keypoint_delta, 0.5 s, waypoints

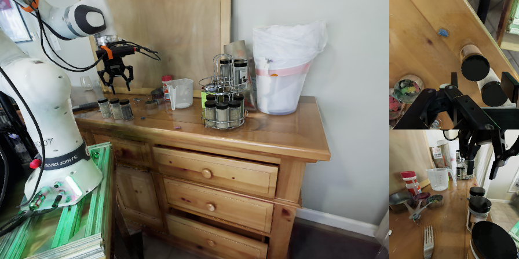R -340 218 840, 0 100 0, -87 0 -49, 58. Camera 354, -4 46 89, 100 9 0

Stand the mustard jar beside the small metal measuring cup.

R500497502495501495503500500
